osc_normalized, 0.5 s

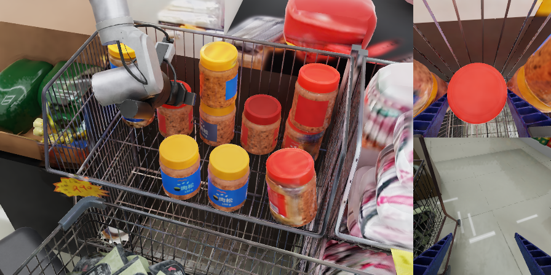R 441 -212 225, 81 14 -56, 17 -98 2, 103. L -61 598 110, -36 67 -65, 88 47 0, 87. Camera 593 70 792, -50 50 -71, 70 71 0

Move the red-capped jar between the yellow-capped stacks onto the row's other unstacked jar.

[0.000, 0.000, 0.000, 0.000, 0.000, 0.000, -1.00, 0.000, 0.000, 0.004, -0.012, 0.005, 0.001, -0.39]
